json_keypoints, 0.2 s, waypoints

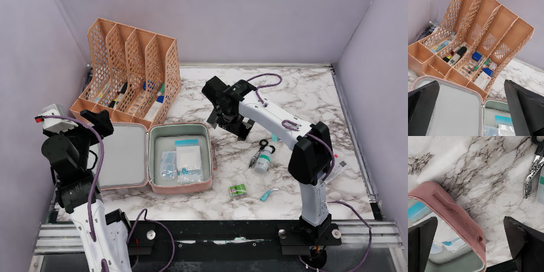R 331 -45 142, 34 -17 -93, -50 -86 -2, 88. L 267 361 310, 99 12 -6, 13 -91 40, 89. Camera -172 50 968, 50 -1 -87, -1 -100 1
{"right": {"points": [290.3, -24.7, 252.8, 358.0, 1.7, 143.0, 303.7, -91.7, 140.3]}, "left": {"points": [148.3, 347.2, 317.3, 274.4, 312.2, 332.2, 260.0, 410.7, 288.7]}}

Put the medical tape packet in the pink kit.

{"right": {"points": [302.3, -54.5, 243.5, 371.8, -43.3, 132.1, 302.7, -127.0, 133.5]}, "left": {"points": [148.3, 347.2, 317.1, 274.4, 312.3, 331.9, 260.1, 410.7, 288.5]}}
